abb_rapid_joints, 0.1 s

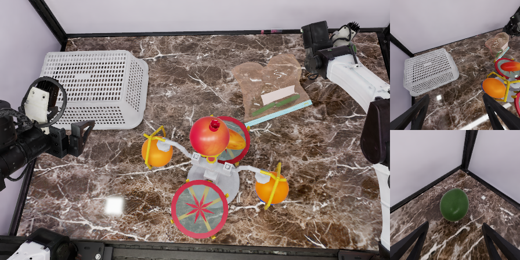R joints 19 144 119 -31 44 45, 599 -361 62, 56 -57 -60, -70 -71 2, 95. L joints -15 51 63 -47 4 3, 269 313 291, 75 -28 -59, -35 -94 0, 93. Camera -6 -5 850, 41 8 -91, 4 -100 -7
T_ROB_R: MoveAbsJ [18.6,143.9,118.6,-30.7,44.4,44.5], vmax, fine, tool0;
T_ROB_R: g_MoveTo 94.6;
T_ROB_L: MoveAbsJ [-15.4,51.2,62.7,-47.3,3.5,2.9], vmax, fine, tool0;
T_ROB_L: g_MoveTo 93.1;

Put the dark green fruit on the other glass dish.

T_ROB_R: MoveAbsJ [18.4,144.3,119.2,-30.8,44.0,44.2], vmax, fine, tool0;
T_ROB_R: g_MoveTo 95.2;
T_ROB_L: g_MoveTo 93.6;
